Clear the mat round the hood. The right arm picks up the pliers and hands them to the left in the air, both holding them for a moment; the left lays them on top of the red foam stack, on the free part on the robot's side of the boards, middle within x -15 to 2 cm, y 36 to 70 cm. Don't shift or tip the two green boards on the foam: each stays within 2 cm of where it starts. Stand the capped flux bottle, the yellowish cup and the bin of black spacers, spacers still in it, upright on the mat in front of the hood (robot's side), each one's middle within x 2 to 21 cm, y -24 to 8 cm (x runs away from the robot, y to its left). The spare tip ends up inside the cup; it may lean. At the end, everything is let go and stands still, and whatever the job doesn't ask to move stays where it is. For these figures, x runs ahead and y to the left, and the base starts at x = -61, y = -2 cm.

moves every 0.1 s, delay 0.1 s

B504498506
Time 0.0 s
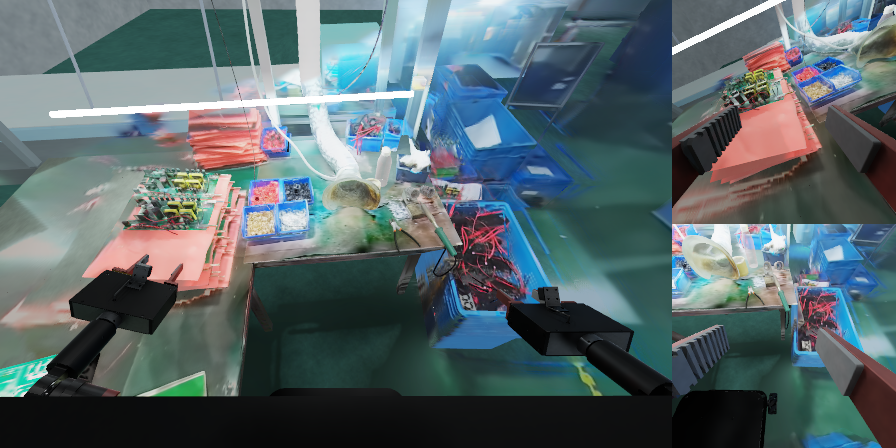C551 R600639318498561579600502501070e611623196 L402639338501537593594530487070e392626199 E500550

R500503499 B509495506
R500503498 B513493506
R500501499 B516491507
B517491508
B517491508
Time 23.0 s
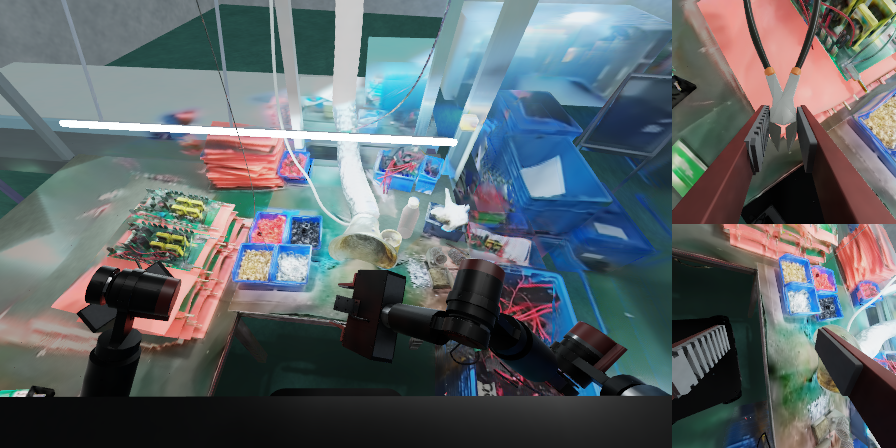C550 R500639312451575544523462590070e593625276 L386651320456585529559503580021e407634248 E500550

L454534522503478500490e484498507
L454535515503479499490e486498506
L462529509503483498490e489498503
L476518505503489498490e493499502
L491506502501496499490e498499501
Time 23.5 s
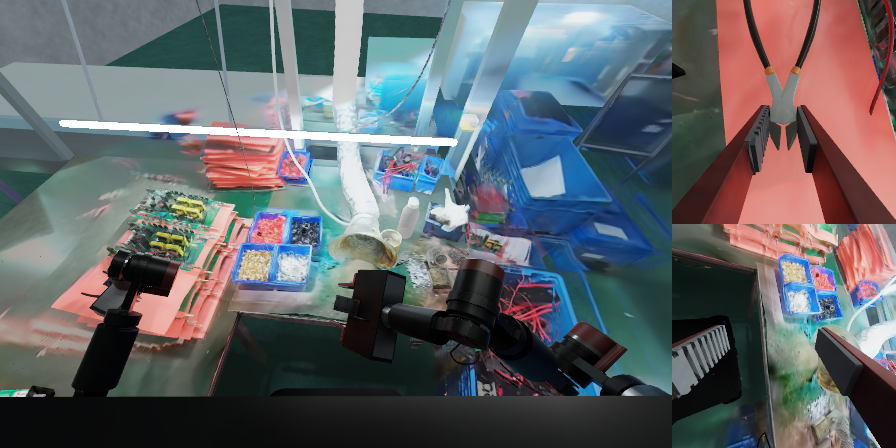C550 R500639312451575544523462590070e593625276 L367666327450585518531498595021e401633251 E500550

hold
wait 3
L500502500
L500505500
L500506500
L500506500
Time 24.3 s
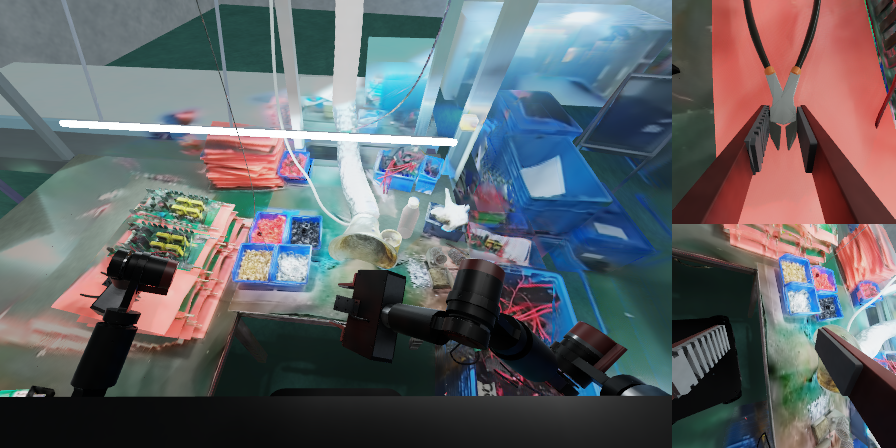C550 R500639312451575544523462590070e593625276 L365668328450585518529497596021e400633251 E500550

L500504500500500500517
L500501500500500500517
L500500500500500500513
hold
hold
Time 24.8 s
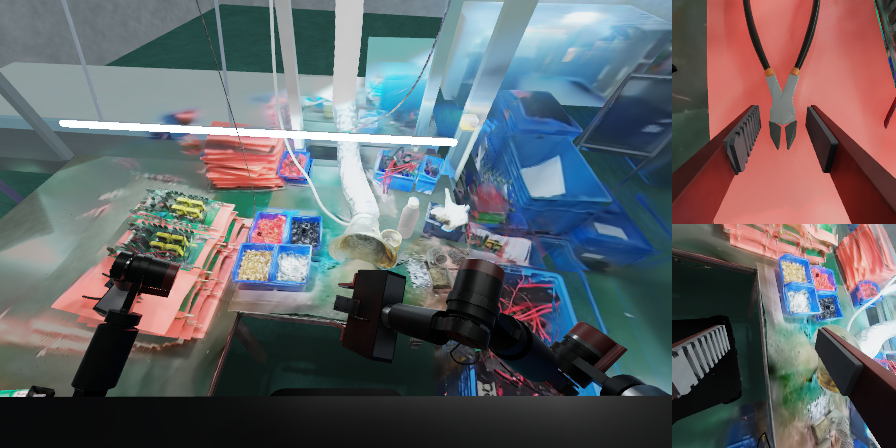C550 R500639312451575544523462590070e593625276 L365669328450585518529497596037e400633251 E500550

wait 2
L500495500
L500490500
L500488500
L500488500
L500488500
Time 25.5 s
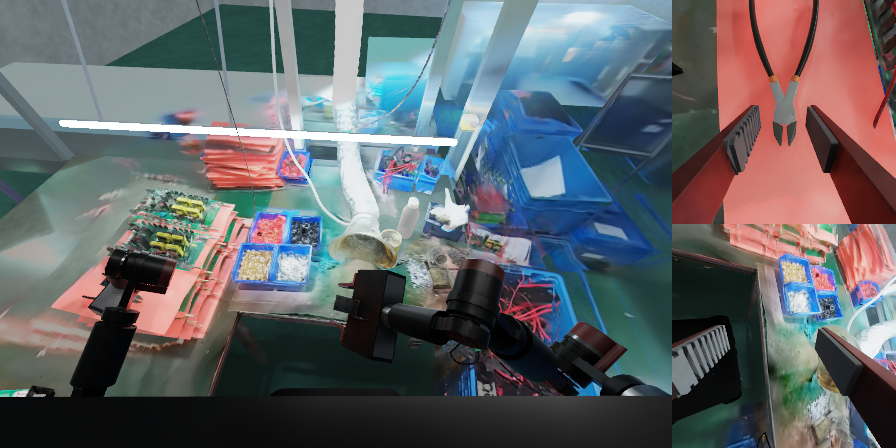C550 R500639312451575544523462590070e593625276 L365666328450585517529497596037e400633252 E500550

L500488500
L500493500
hold
hold
hold
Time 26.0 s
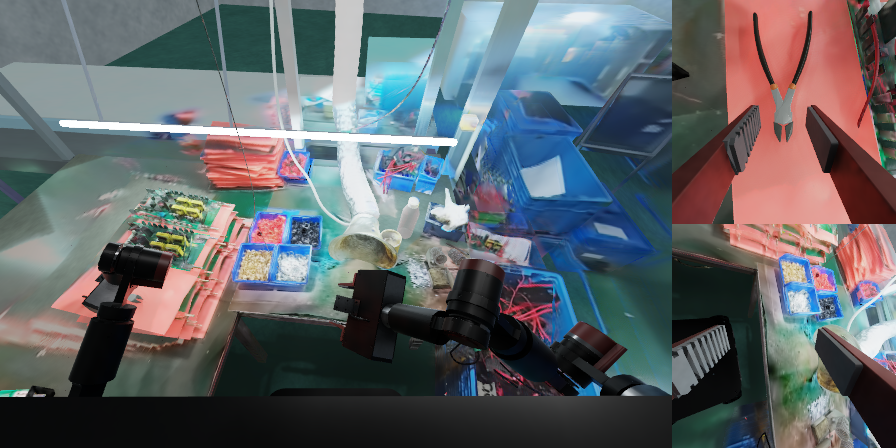C550 R500639312451575544523462590070e593625276 L365662328450585518529497596037e400633254 E500550

L507501503500503500500e500500499
L527502508498513499500e499501498
L551504511496523498500e498501497
L565506509495529498500e498501496
L569507503494531498500e499502496
L560507497495526498500e499501496
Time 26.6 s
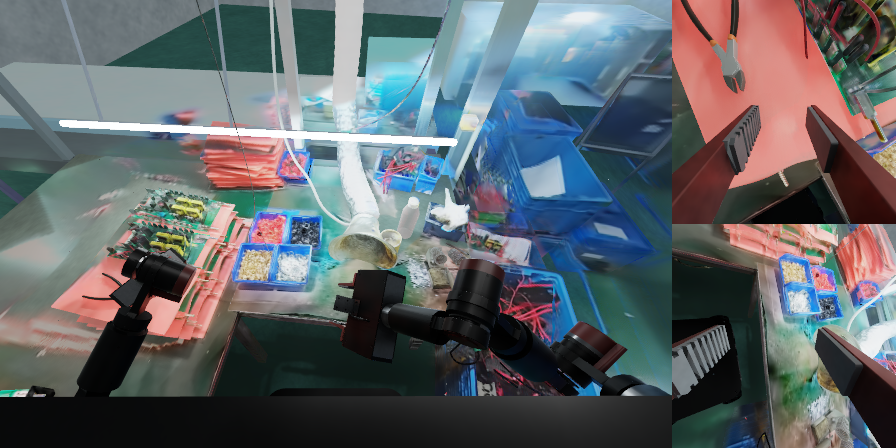C550 R500638312451575544523462590070e593625276 L392664333463588531566502575037e400633253 E500550

L539504495497516498500e499501497
L515502497499507499500e499500499
L502501499
hold
hold
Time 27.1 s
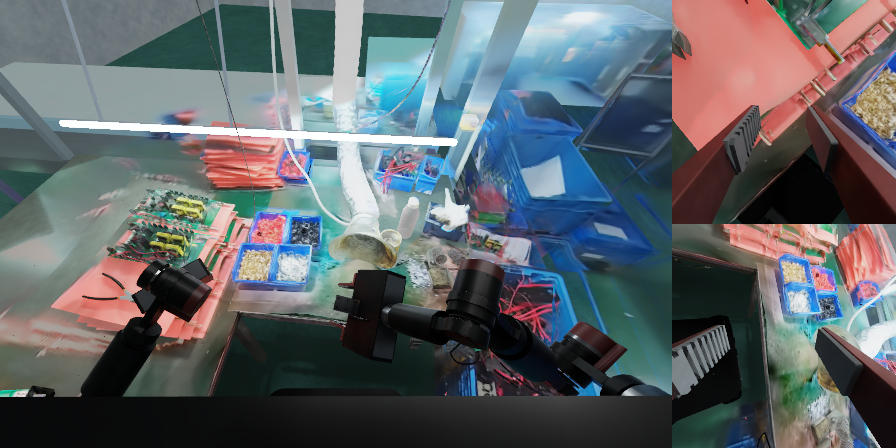C550 R500638312451575544523462590070e593625276 L401665331469589533576502565037e400633253 E500550

hold
L516502504499505499500e503499506
L554509513496518497500e508497516
L590514516494532495500e513495525
L606515508494538495500e515493528
L595512499495534497500e514492526
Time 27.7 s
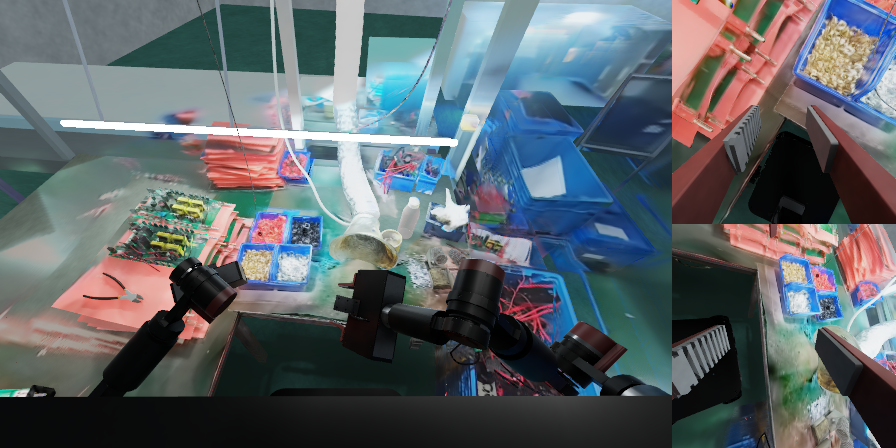C550 R500638312451575544523462590070e593625276 L429670335485593535593502535037e403632258 E500550

L561507495497523498500e510494518
L523502498499509499500e504497507
L504500500
hold
hold
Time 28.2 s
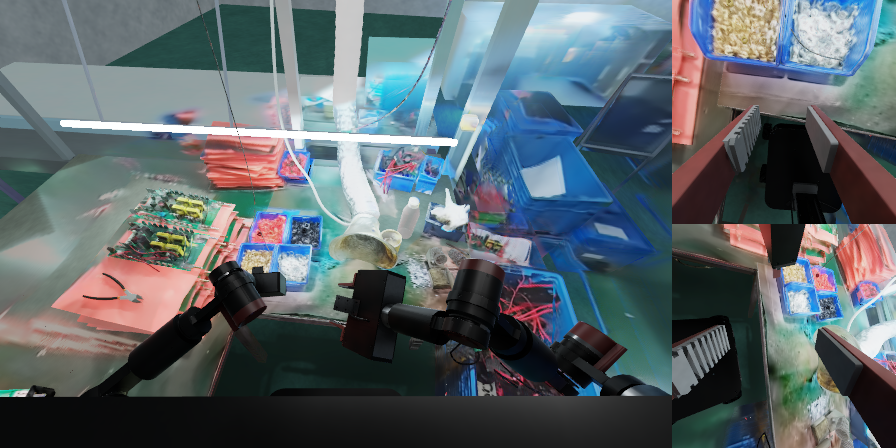C550 R500638312451575544523462590070e593625276 L451672334498594534600500508037e406630265 E500550

hold
B505498498
B509497497
B514496496
B517496495
B518495495
B518495494
B518495494
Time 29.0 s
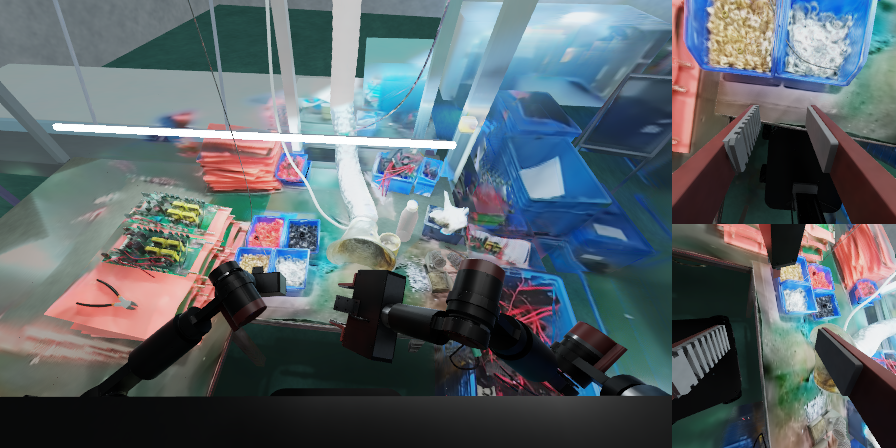C551 R496642308450575543522462590070e590628274 L446676330497594534599500510037e403633260 E500550

B518495495
B518495494
B518495494
B518494494
B518494494
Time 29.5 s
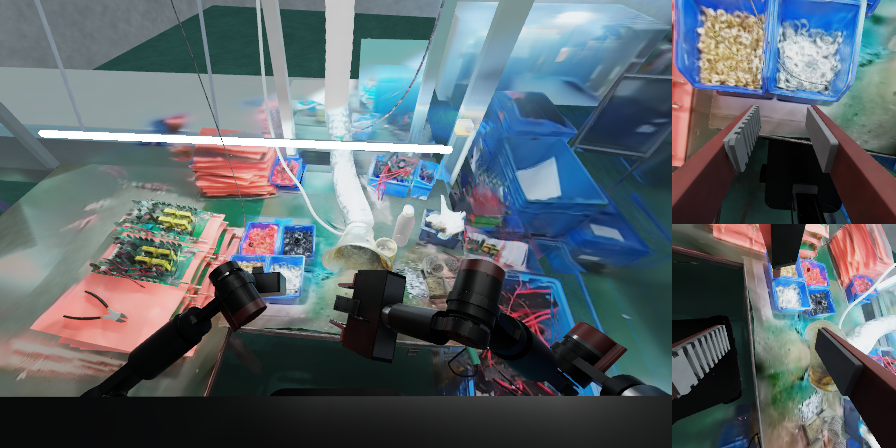C550 R503640312451575545524462589070e596627276 L454674335498594534600500508037e409632265 E500550

B518494495
B518495495
B518495495
B518495494
B518495494
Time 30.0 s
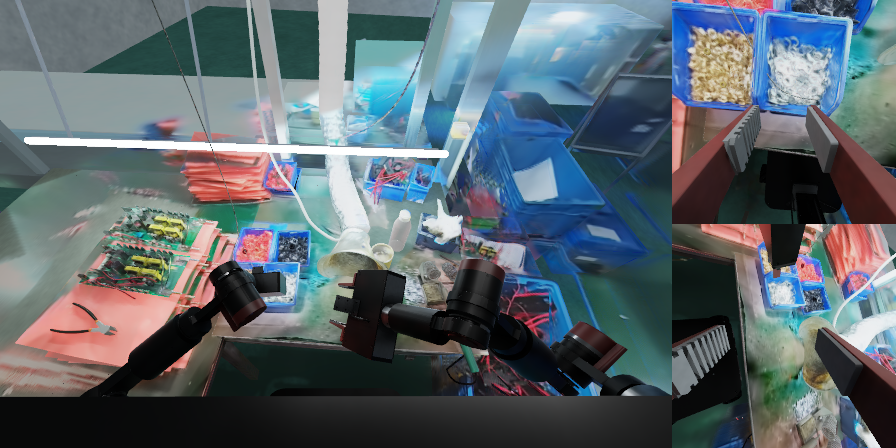C550 R502641311451575545524462589070e595628274 L453675334498594534600500508037e408633265 E500550

B518495494
B518495494
B518495494
B518494494
B518494495
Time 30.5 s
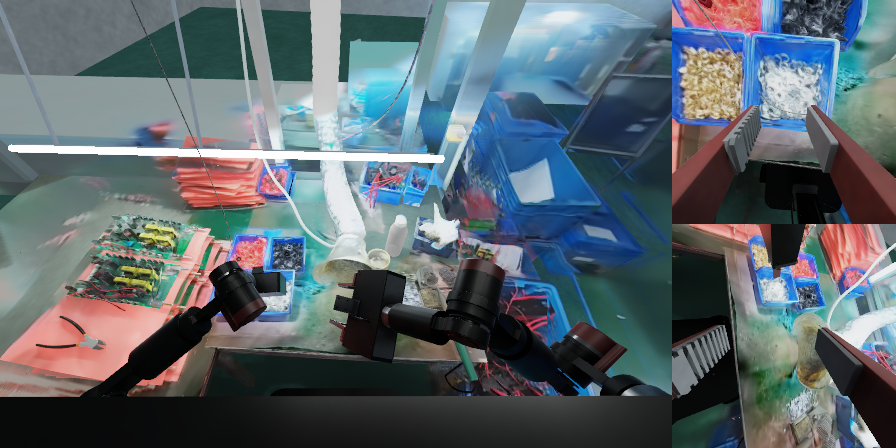C550 R502639311451575544523462590070e595625276 L452673334497594534600500509037e408630264 E500550

B518494495
B518495495
B518495494
B518495494
B518495494
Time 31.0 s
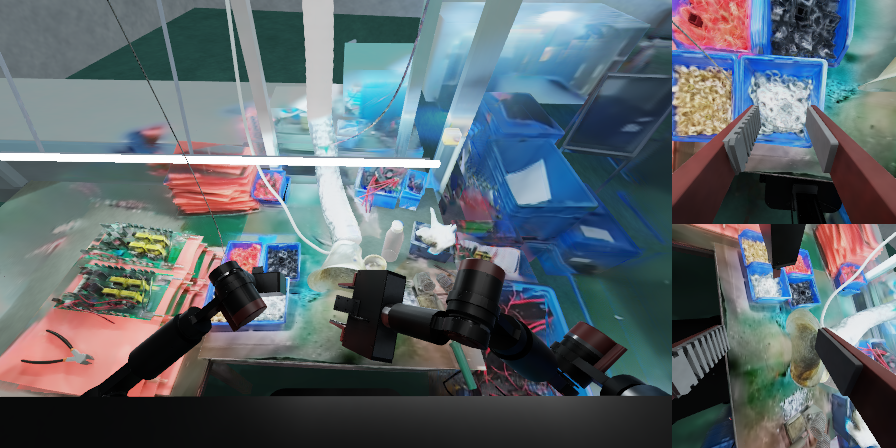C550 R498643309451575545524462589070e591629272 L449677332498594534600500508037e404635262 E500550

B518495494
B518495494
B518494494
B518494495
B518494495
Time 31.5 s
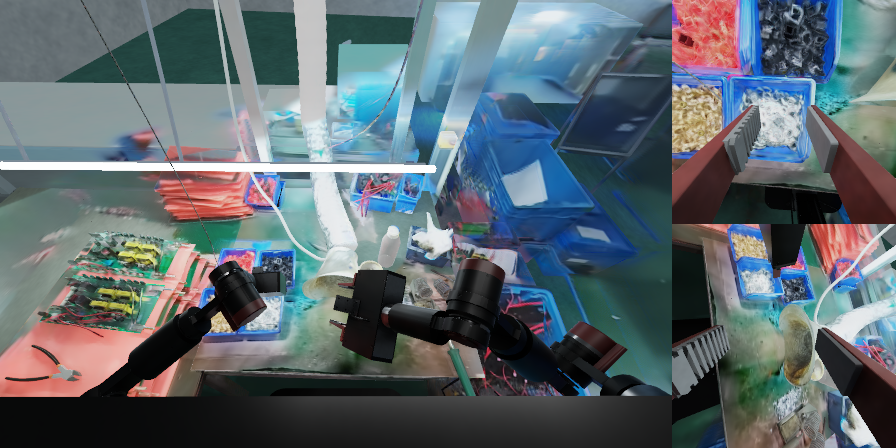C551 R499638310451575544524462590070e592624273 L450671332498594534600500508037e405629263 E500550

B518495494
B518495494
B518495494
B518495494
B519495495
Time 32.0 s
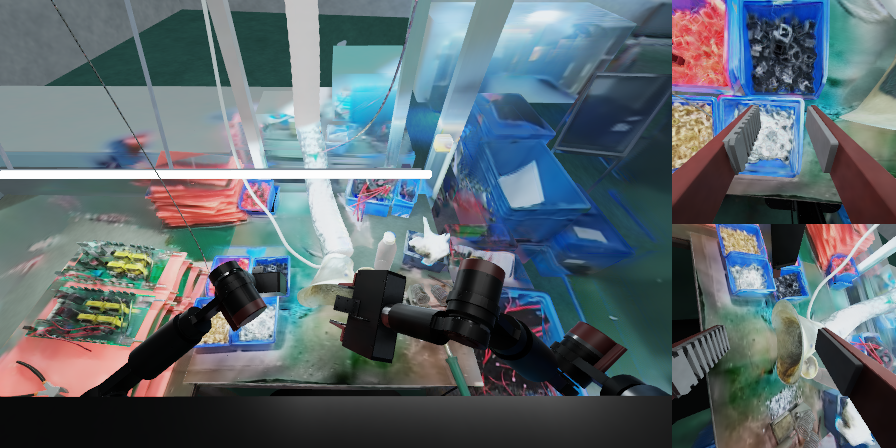C550 R505641317450575544523462590070e598627281 L455675339497594534600500509037e411632269 E500550

B518495495
B518495494
B518495494
B518494494
B518494494
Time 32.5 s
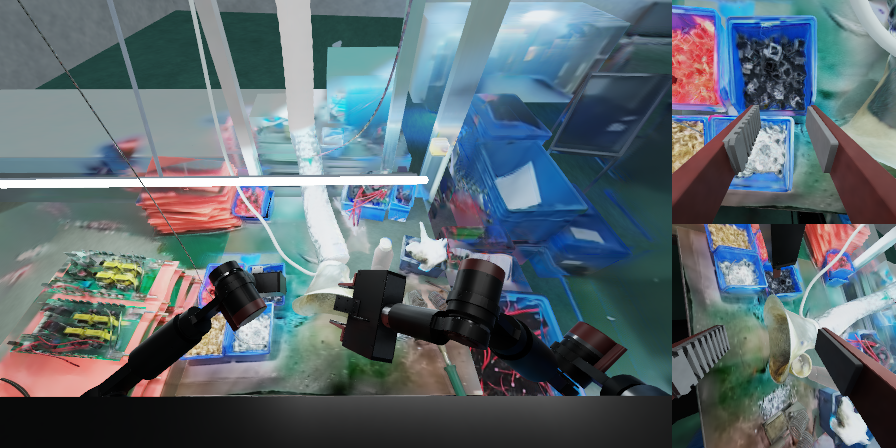C550 R500642311451575545524462589070e593629274 L451676334498594534600500507037e406634264 E500550

B514496496
B509497498
hold
hold
hold
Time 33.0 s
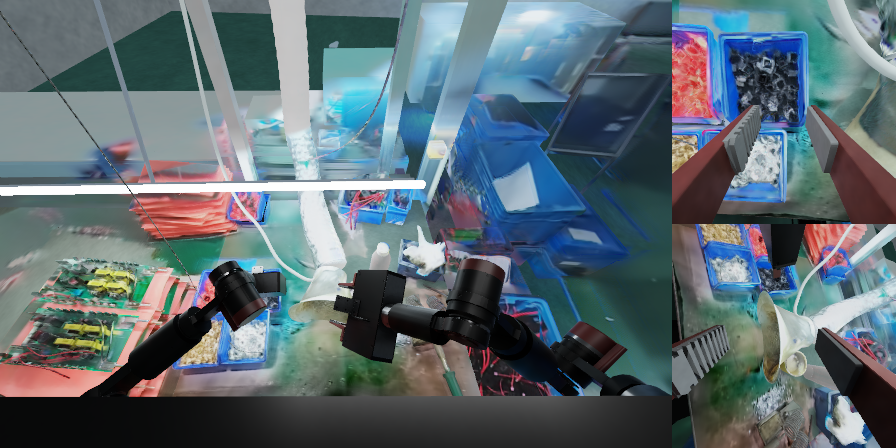C550 R498641312451575544524462590070e591627276 L448674334498594534600500508037e403632266 E500550

hold
L505505506e500497507
L515517518e499491521
L518525527e497486531
L511519522500499500500e498488525
L504507511e500494512
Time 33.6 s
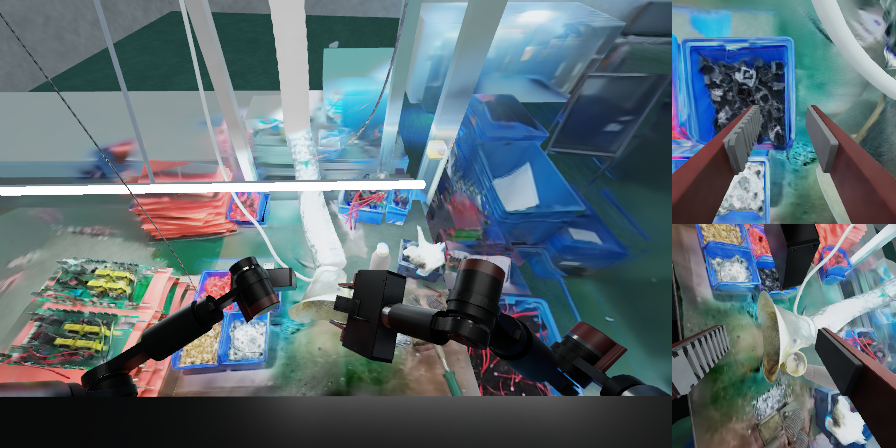C550 R504640310451575545524462590070e596626274 L459681340497594534600500509037e409628271 E500550

L501501503
hold
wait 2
L500505501
L501510502
L501512502500500500492
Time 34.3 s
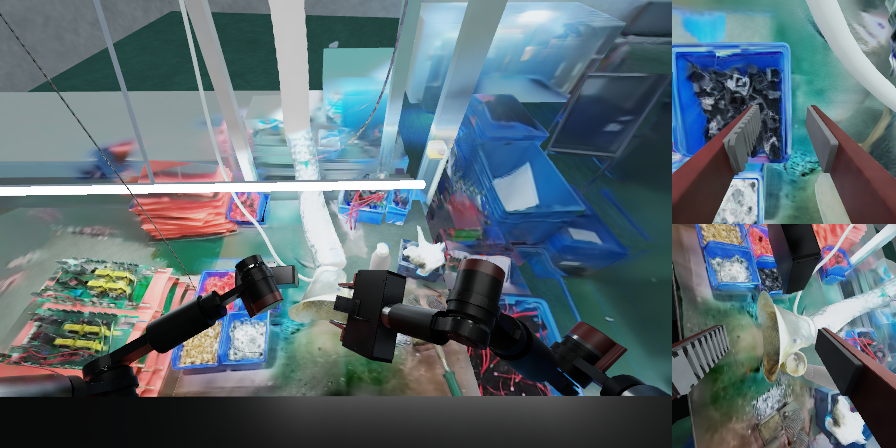C550 R504640310451575545524462590070e596626274 L460684343497594534600500509037e409627273 E500550

L501512502500500500492e510505490
L500511502500500500494e511505489
L501511502
L500511502
L500510502
